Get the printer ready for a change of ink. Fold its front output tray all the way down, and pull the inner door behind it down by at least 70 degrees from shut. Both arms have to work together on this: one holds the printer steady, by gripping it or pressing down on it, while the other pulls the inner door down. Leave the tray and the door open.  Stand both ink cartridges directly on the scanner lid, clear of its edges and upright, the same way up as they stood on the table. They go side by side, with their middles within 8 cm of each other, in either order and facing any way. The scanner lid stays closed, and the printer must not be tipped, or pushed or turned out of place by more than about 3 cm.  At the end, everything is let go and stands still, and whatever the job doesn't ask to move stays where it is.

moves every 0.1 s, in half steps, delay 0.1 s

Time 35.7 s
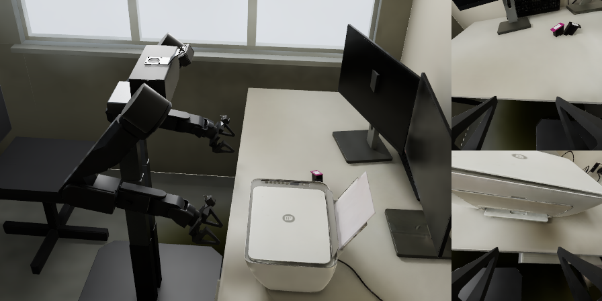C534 R500807574584553485491486401099e384764577 L513808713584555504496514401097e398763723

R504490502520508494500 L522460458498504500495
R508486501519508492500 L529456445496504498491
R510486503527510490500 L530458437494502503491
R510486501517508492500 L531460441492502497495
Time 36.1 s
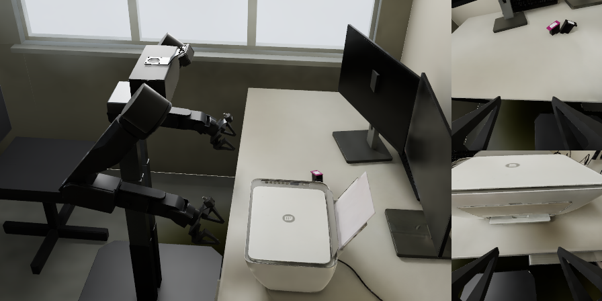C534 R500805575585551488484504401099e384764579 L515803708580560503493514401083e400765722

R510486501519508492500 L531456443494502499491
R514482505527510490500 L527460441496502504491
R512486501517506490500 L531458443492504497495
R516484503519506490500 L531456443492502499491
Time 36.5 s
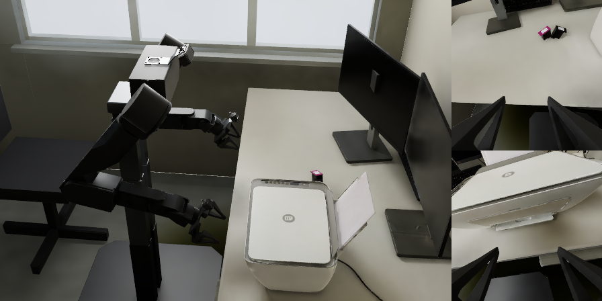C534 R501803576587549491479519404099e384764581 L519797698578563501492512401071e406771717

R516482501527510490500 L525462442494502505491
R516484499519508490500 L529458441492502497495
R516484503521508490500 L529458443494502499491
R516482503529510487500 L527464439496504504491
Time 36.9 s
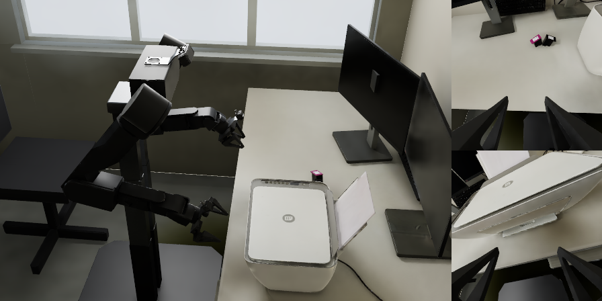C534 R503801577589545494476536410099e384765583 L522791690575566499491509401060e412776711

R514486501517508490500 L531462443492504497495
R514488501519508492500 L531464443492502499491
R516482503529510489500 L526472437495502507491e564526470
R516486501517508490500e510506497 L531470439492504499495e559522483
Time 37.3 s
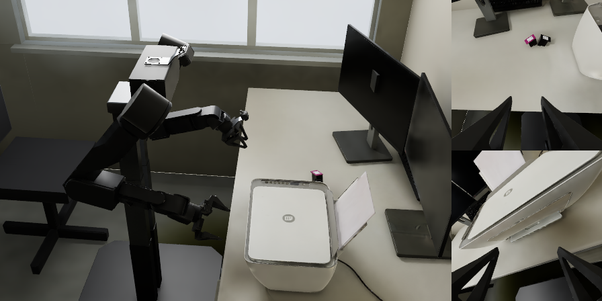C534 R504799578591540496474552419099e384766586 L526787682571570497490507401046e420780705

R514486501517508490500e508506495 L533472439496508496493
R517482509529506489500 L527484437498506504493
R515486507519504492500 L523484444496504502500
R516484503517506490500 L530484437496506500494e562514480
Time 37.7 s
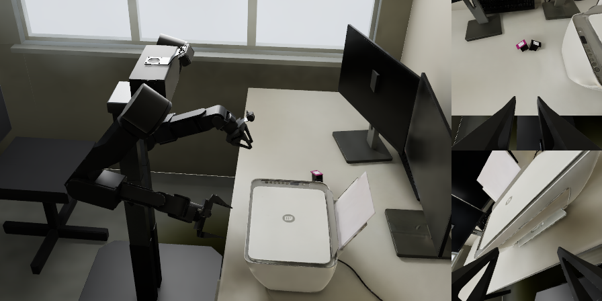C534 R506797578593536497472566430099e385766587 L530783672571570494487505401036e430784701

R516482505527508488500 L528496433499508506494e567512486
R514486503519506490500e508506495 L527494439500510502500
R514488499519508492500e509506491 L530496449502506500494
R515486507529508489500 L526502431499508506494e558506471
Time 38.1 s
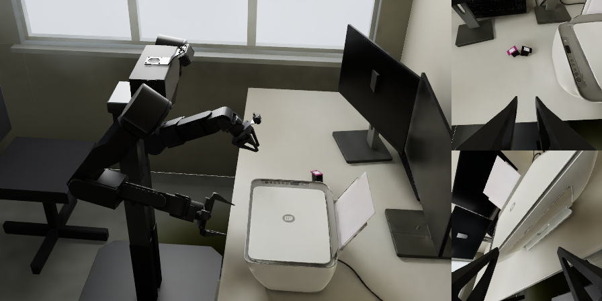C534 R507794579595531496473577443099e386767589 L535781663569572492484504401029e440787697

R515486507517504492500 L522502434496508504500e555506481
R516486505517506490500 L533494437500508500494
R517482507527510488500e510508499 L528504433501508506494
R514488505521508492500e509506489 L524504436498506504500
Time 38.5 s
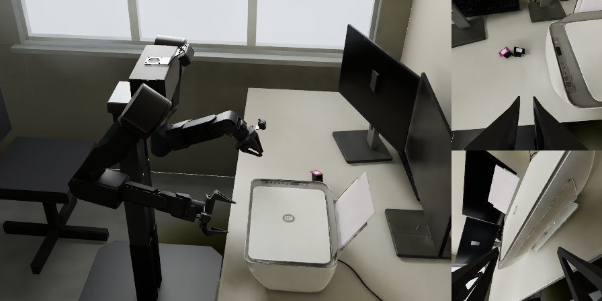C534 R509792579597526495475587457099e387768590 L538782654566574489480503402020e448787694

R513490511519502492500 L526496433498506502494e558498479
R517480507527506488500 L526506429501508506494e565496484
R516486503519506490500 L529500439502512500500
R514488505517506492500e509506491 L525504448500508502500
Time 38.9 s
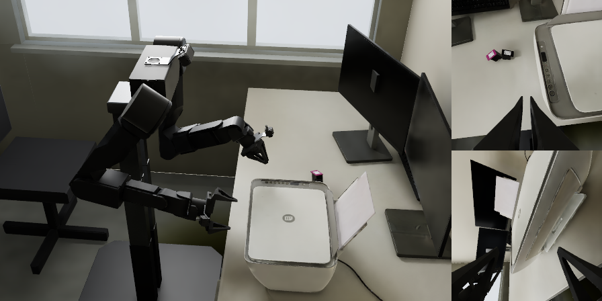C534 R511790581598521495478594474099e388768590 L543782643564576486477502403012e457787688

R512488503521508492500e509504483 L519506442501506506500
R513488511519502492500 L520502432499508506500e556490477
R510490505509500493500 L518492450498506500500e554492497
R512490503509502493500 L515496465502506498488
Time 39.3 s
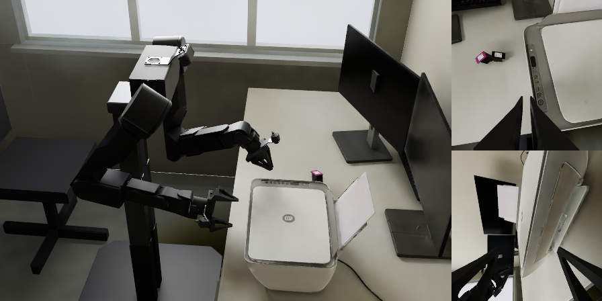C534 R512789581598518492481597487099e388769591 L546783634561578483475499403012e464786685

R512492503512502495500e508504481 L512508477504504502488
R512492503512502495500e508504475 L514508473504504502500e538492503
R511494509508498497500 L515496471502504500500e545490506
R508494503506500497500 L512496475504508500500
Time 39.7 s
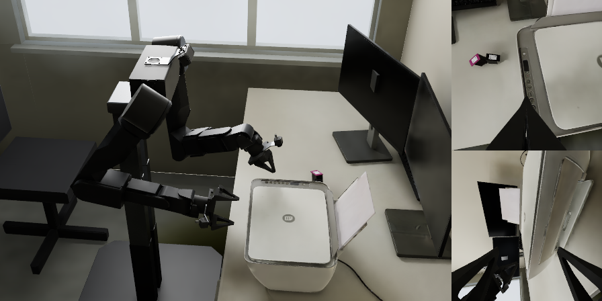C534 R513787582598516491484599495099e389769590 L548783629560578483474499404000e469785684

R508492503508500495500 L511504485
R510490503508500495500e508504479 L509506485
R510492503506502495500e508504475 L510502481e535492507
R511492507504498496500 L508498479e539490511
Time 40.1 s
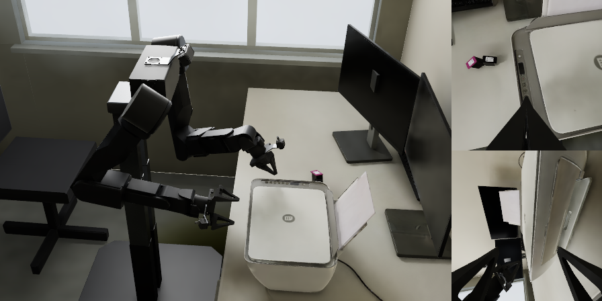C534 R513787581598515489485599500099e389770589 L549784627559579482472499404000e473785684

R508494503 L509496489504506498500
R508496501 L506504499
R508496501 L504504500
R508496501 L504502500
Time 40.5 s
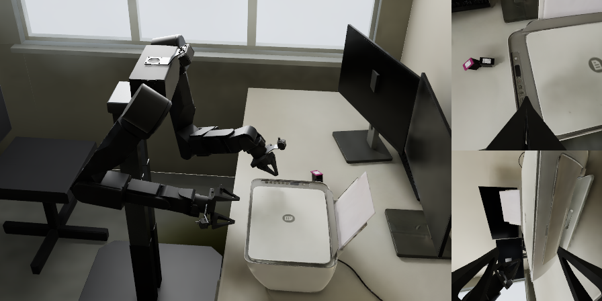C534 R513787582598515489485599501099e389770587 L550783625559579481471498404000e477784685

R504498502 L504502498
L504500498
hold
hold
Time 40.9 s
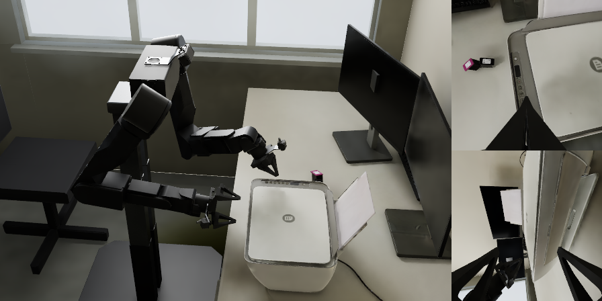C534 R514786582599514490486599501099e390770587 L550784625559579481471499404000e477784686

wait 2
L500508498
L497524494
L493534495500502502500
L490538495e502500520
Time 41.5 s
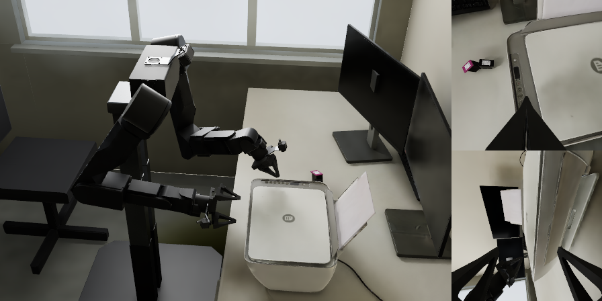C534 R514786582599514490486599501099e390770586 L551785624560578481470500405000e478783686

L488536499e504500524
L492528501504504502500
L494522499
L493522495
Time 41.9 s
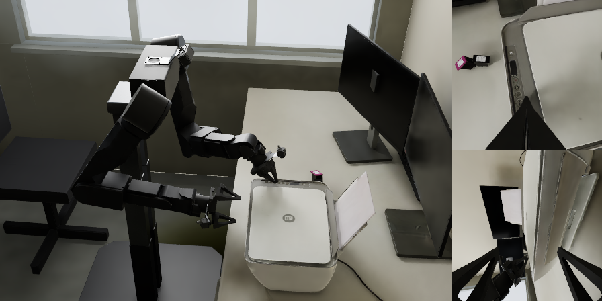C534 R514786582599514490486599501099e390770586 L550791623559579481469500405000e478783689

L491528495
L490528495e505498514
L488526497e505498514
L492522501504504502500
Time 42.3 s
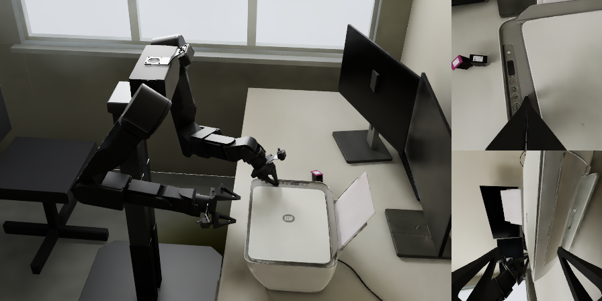C534 R514786582599514490486599501099e390770586 L551793622560577480470499405000e479783690

L492522501
L492526503
L492526505
L492528505503500506500
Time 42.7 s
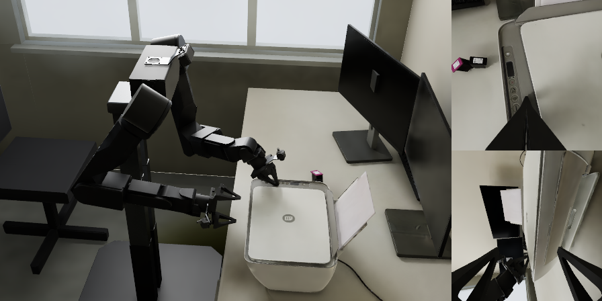C534 R514786582599514490486599501099e390770586 L551793622561576479469499405000e480783691

L492528505505500506500
L491530507505500506500
L491530507505500506500
L491534507505500508500
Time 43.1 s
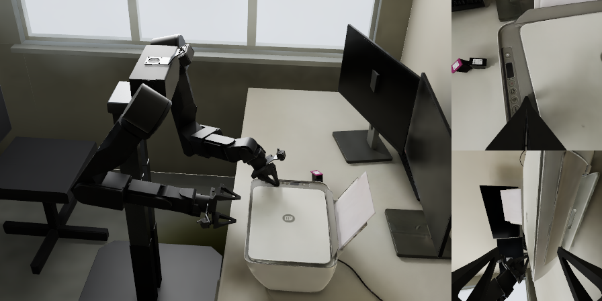C534 R514786582599514490486599501099e390770586 L551793622562576479469499405000e480783691

L489536507505500508500
L489538507505500508500
L489538509505500508500
L487538509505500510500
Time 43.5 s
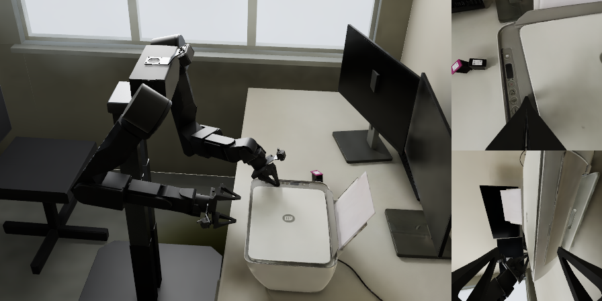C534 R514786582599514490486599501099e390770586 L552793622562575478468499405000e480783691

L487540509507500509500
L487540509507500509500
L487542509507500509500
L487542509507500509500
L487544509507500509500
L487544509507498509500
R521500492 L485544511507498509500
R543500486500504500500 L485542509507500509500
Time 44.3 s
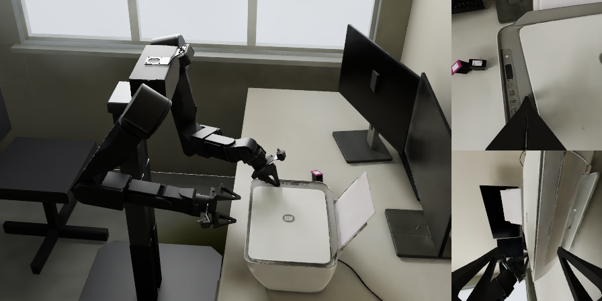C534 R514786582599514491486599501099e391771586 L552793621563575478468499405000e480783691

R558498479 L485544509507500509500
R556500477500506498500 L485544511507498509500
R541506482 L485546511507498511500
R531506485e532514481 L485546509507500511500
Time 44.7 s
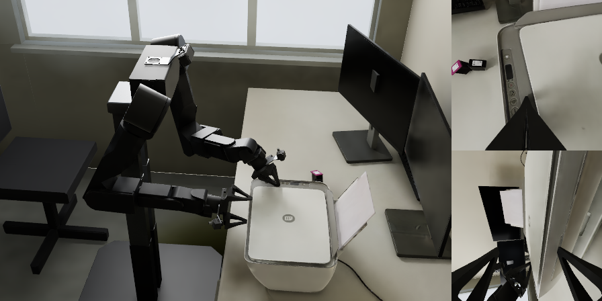C534 R525785580599513489488599502099e400776585 L552793621563575478468499405000e480783691

R527504488e528510481 L485546509507500509500
R529504491 L485546511507498511500
R520502498 L485546511507498511500
R508504499 L485546511507500511500
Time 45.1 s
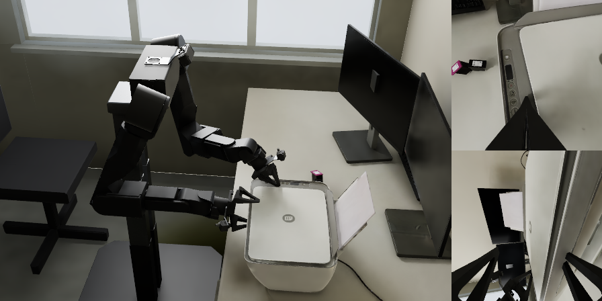C534 R530785578598512488488599501099e405778582 L552793621563574478468499405000e480783691

R500512502 L485548511507500511500
R500518500 L485548511507498511500
R500516500 L485548511507498511500
R500512500 L483548512507500511500
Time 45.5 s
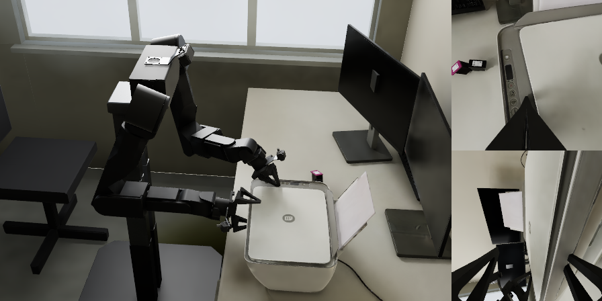C534 R530787578599512488488599502099e406779582 L552793621563574478468499405000e480783691

R494512501501500506500 L483548512507500511500
R488518503501500510500 L485548511507498511500
R482520502501500510500 L485548511507498511500
R480522502501500510500 L485548511507500511500
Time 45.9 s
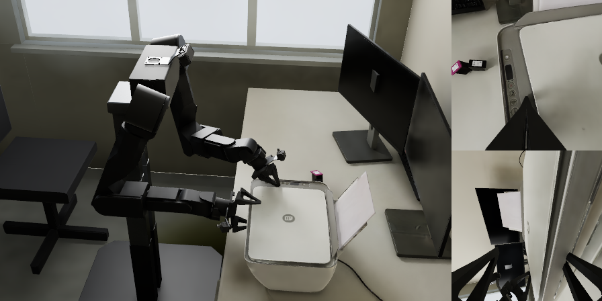C534 R530787578598514488486599502099e406778582 L552793621563574478468499405000e480783691

R474528502501500512500 L483548512507500511500
R474528502501500512500 L485548511507498511500
R470532503501500508500 L485548511507498511500
R468530503 L483548512507498511500
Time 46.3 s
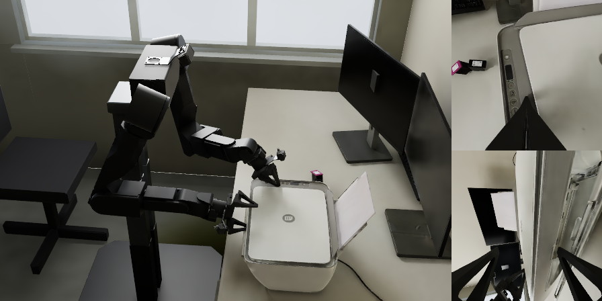C534 R527791578597519488481598502099e403777582 L552793621563574478468499405000e480783691

R464548505 L483548512507500511500
R462558505501500506500 L483548510507500511500
R466566507501500512500 L485548511507498511500
R472566504501502514500 L485548511507498511500
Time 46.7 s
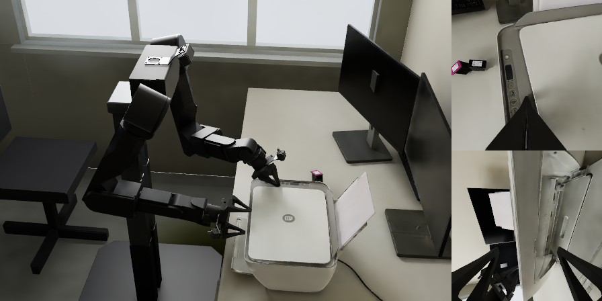C534 R522798579597520488480598502099e399775583 L552793621563574478468499405000e480783691

R480562504503502516500 L483548512507500511500
R484562503502500518500e501500494 L485546511507500511500
R490538503501500510500e501500494 L485548511507498511500
R496516504 L485546511507498511500
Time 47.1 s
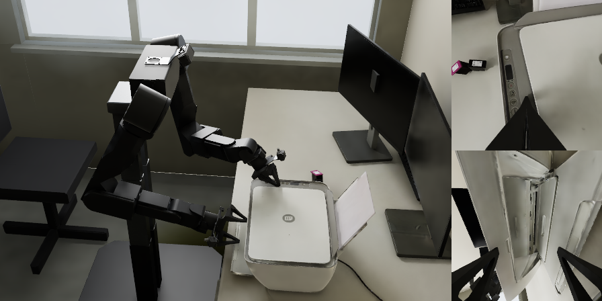C534 R519808579595529488471596504099e398775583 L552793621563574478468499405000e480783691

R502500498497500492479 L485546511507498511500
R506492497496500482479 L483546512507500511500
R504500498498500482468 L485546511507500511500
R506504499498500482480 L485546511507498511500
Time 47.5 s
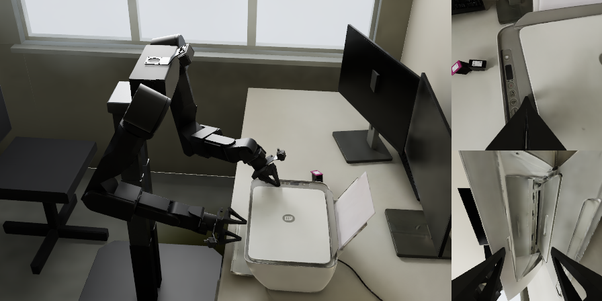C534 R519807579597520488480598503072e399775583 L552793621563574478468499405000e480783691

R508502499496500482469 L485544511507498511500
R508504499496502482480 L485544511507500511500
R514502499498502480472 L485544511507500511500
R522504500498500480484 L485544511507498511500
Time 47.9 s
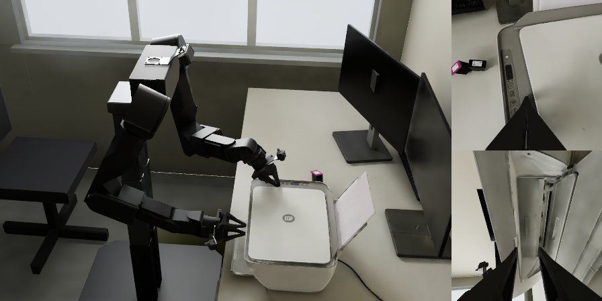C534 R521805579599504488496600501031e401777583 L552793621563574478468499405000e480783691

R532506497499500486492 L485544511507498511500
R536510497499500492500 L485546511507498511500
R532506499499500492500 L485546511507500511500
R526506500 L485546511507500511500
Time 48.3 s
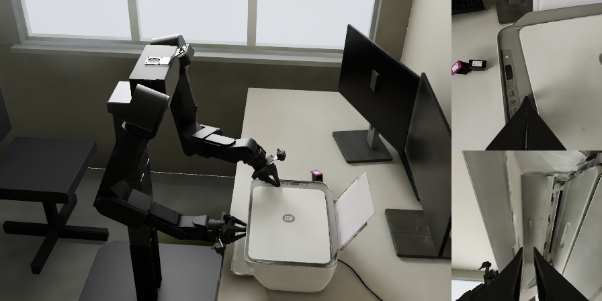C534 R527805578599493488507600499018e408780582 L552793621563574478468499405000e480783691

R520508500500500496500 L485546511507498511500
R516502501 L485546511507498511500
R518506500500500498500 L485548511507498511500
R516502501500500496500e519506490 L485548511507500511500
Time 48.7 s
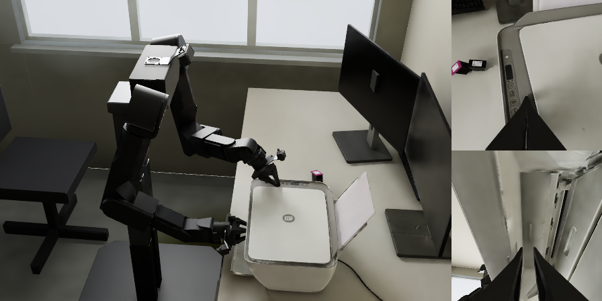C534 R530805577599490488510599499018e413781582 L552793621563574478468499405000e480783691

R516502503500500496500e521506490 L483548512507500511500
R514504505 L483548512507498511500
R508502497 L485546511507498511500
L485546511507498511500
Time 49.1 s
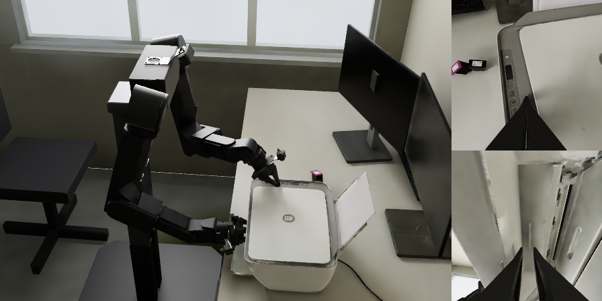C534 R533805578599488489512599499018e416782581 L552793621563574478468499405000e480783691

L483546512507500511500
L483546510507500511500
L485544511507498511500
L485544511507498511500
L485544511507498511500
L485544511507500511500
R514498497 L485544511507500511500
R524498494 L485544511507498511500
R522496496 L485546511507498511500
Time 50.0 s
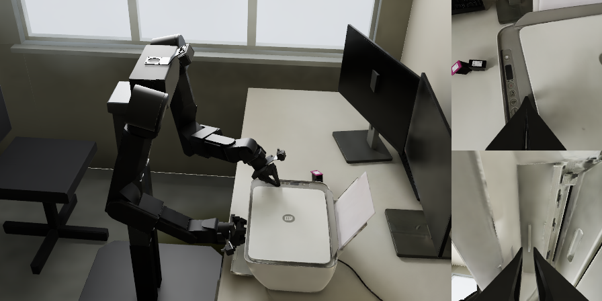C534 R535805578599488488512599499018e417783580 L552793621563574478468499405000e480783691

R518498496 L485546511507498511500
R514502499 L485546511507500511500
R516500499 L483546512507500511500
R516500499 L485548511507498511500
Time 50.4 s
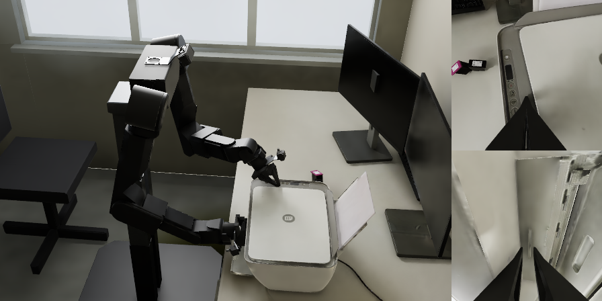C534 R538805577599487488512599498018e420783580 L552793621563574478468499405000e480783691

R516498499 L485548511507498511500
R518498498 L485548511507498511500
R512496499 L483548512507498511500
R508494501 L483548512507500511500
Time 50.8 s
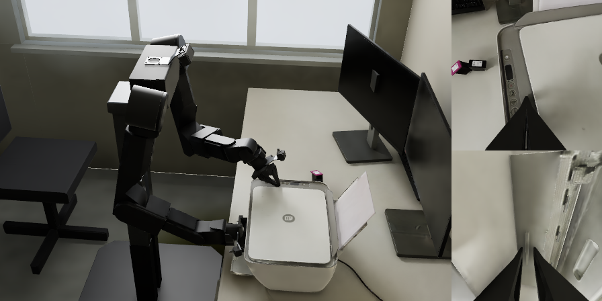C534 R540806577599488488512599498018e423784580 L552793621563574478468499405000e480783691

R508494501 L483548512507500511500
R508494501500500498495 L483548512507498511500
R508494499500500498495 L485548511507498511500
R508494499500500498495 L485548511507498511500
R508490501500500498495 L483548512507500511500
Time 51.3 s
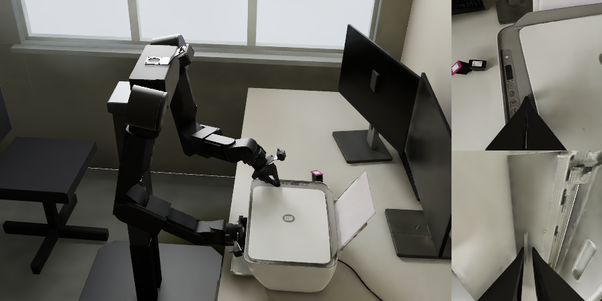C534 R540806577599488488512599498013e423784580 L552793621563574478468499405000e480783691

R506490499500500496495 L483548512507500511500
R506490499500500496495 L483548512507498511500
R506494499500500498495 L483548512507498511500
R506494499500500500495 L483546512507498511500
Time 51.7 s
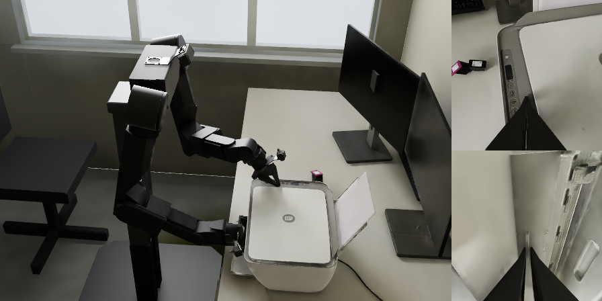C534 R541806577598487488513599498006e423784580 L552793621563574478468499405000e480783691

R506496499500500500495 L483544512507500511500
R504496500500500500495 L483544510507500511500
R504498500500500500495 L483544512507500511500
R504496500500500500508 L483542512507500511500
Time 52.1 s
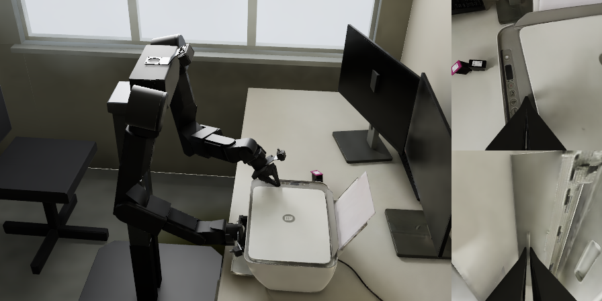C534 R541806577598487488513599498005e423784580 L552793621563574478468499405000e480783691

R504496500 L483542510507500511500
R504498500 L483542512507498511500
R498500500 L483544510507498511500
R492500501 L483544510507500511500
R486500501502500502500 L483546510507500509500
R478502502 L483546510505498512500
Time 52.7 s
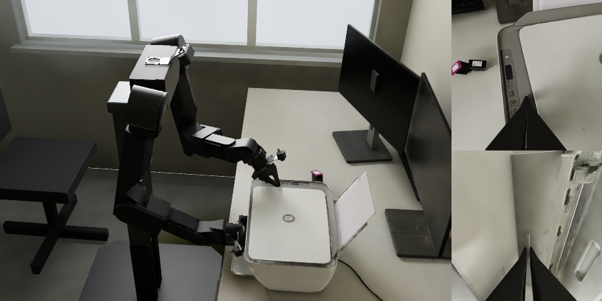C534 R541806577598487488513599498005e423784580 L552793621563575478468499405000e480783691

R474502502500500504500 L483548510507498511500
R470506503501500508500 L483548510507500511500
R468508503501500508500 L483548510507500511500
R468508503501500508500 L483548510505498512500
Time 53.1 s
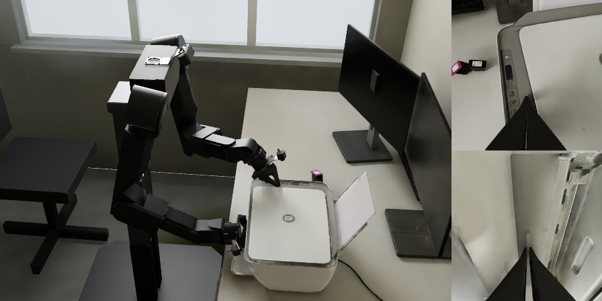C534 R539806577599491488509600499004e420783580 L552793621563574478468499405000e480783691

R468512503501500512500 L483550512505498512500
R466514503501500514500 L483550510507500511500
R472512502501500508500 L483550512507498511500
R472514502501502510500 L483552512507498511500
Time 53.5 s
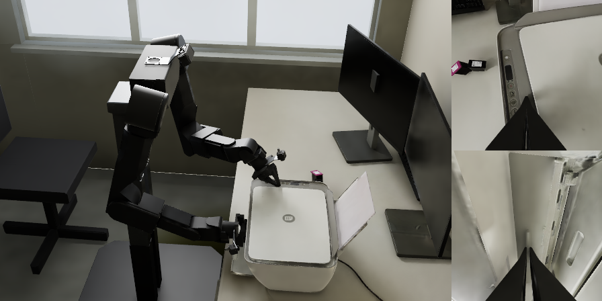C534 R537806577599497489503600499005e417782580 L552793621563574478468499405000e480783691

R472518502503500514500 L481552512507498511500
R472516502503500510500 L481550512507498511500
R470518503501500510500 L481550512507498511500
R470522503501500514500 L481550512507500511500
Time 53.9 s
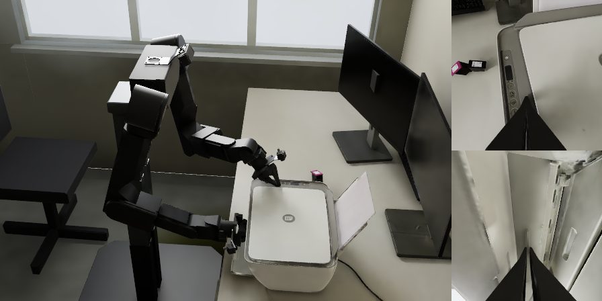C534 R535807577599501488499600500005e415782580 L552793621563574478468499405000e480783691

R470522503501500514500 L481550512507500511500
R472520502501500510500 L481550512507498511500
R478518502501500506500 L481552514507498513500
R480518502 L481552512507498513500
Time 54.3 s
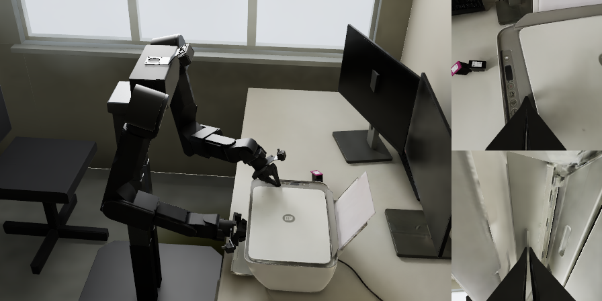C534 R534807578599505488495600500004e413781580 L552793621563574478468499405000e480783691

R482518502 L481552512507498511500
R482518502 L481552512507498511500
R486516501 L481552512507498513500
R490512501 L481552512507500513500
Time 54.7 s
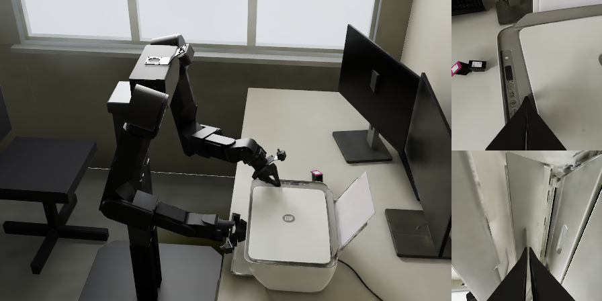C534 R532809578599507488493600501003e412781580 L552793621564574478468499405000e480783691

L481552512507498513500
R504492500 L481552512507498513500
R504494500 L481550512507498513500
R504494500 L481550512507498511500
R504494500 L481550512507498511500
R502494500 L481550512507500513500
L481550512507500513500
R502498500500502500514 L481550512507498513500
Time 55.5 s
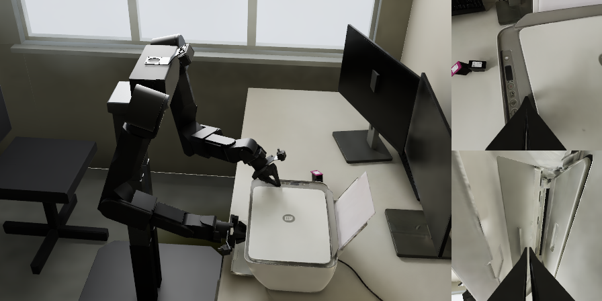C534 R531811578599509488491600501003e411781580 L552793621564574478468499405000e480783691

R502498500500502500511 L481550512507498513500
R500498500502500498506 L481548512507498511500
L481548512507498511500
L481548512507498513500
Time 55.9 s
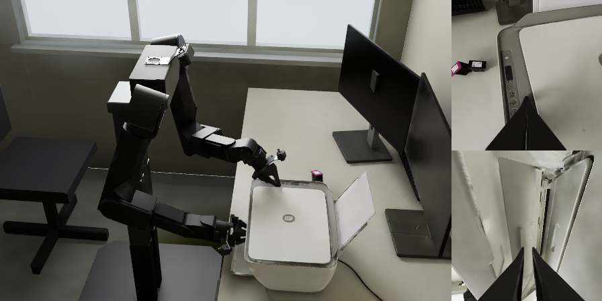C534 R531810578599508488492600501013e411781580 L552793621564574478468499405000e480783691

L481548512507500513500
R476498504500500502500 L481548512507500511500
R452496506500500504500 L481548512507498511500
R444484507500500502517 L481550512507498513500
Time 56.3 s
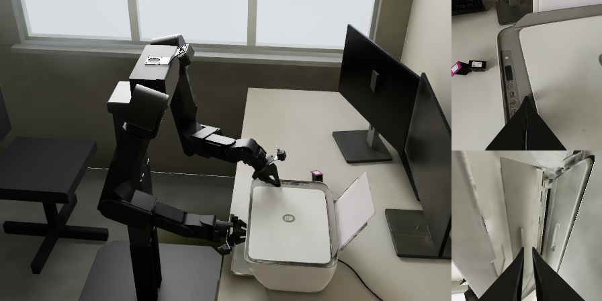C534 R529810578599508488492600501013e410780580 L552793621563574478468499405000e480783691

R452478504500500498517 L481550512507498513500
R466466505499500494523 L481550512507498511500
R466466505499500494515 L481552512507498511500
R478458502500500496531 L481552512507500513500
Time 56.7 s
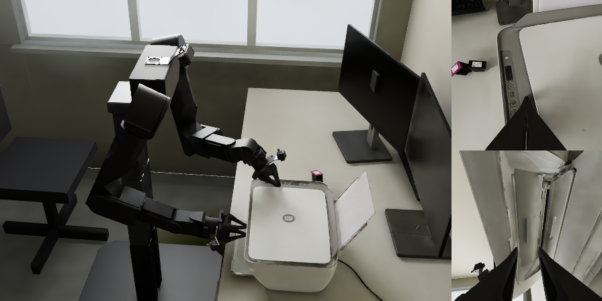C534 R521806579599508489492600501038e402776581 L552793621564574478468499405000e480783691

R496448498500500496524 L481552512507500513500
R510430497499500494536 L481552512507498513500
R512428497499502494524 L481550514507498513500
R514438495499502494525 L481550512507498513500
